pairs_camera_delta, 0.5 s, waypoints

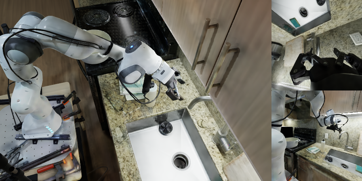R 219 5 1019, 67 51 54, 19 -82 54, 88. Camera 1149, 0 -60 -80

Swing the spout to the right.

position x=+39 y=+23 z=-15 rotation rx=+0.4 ry=+5.3 rz=+0.8
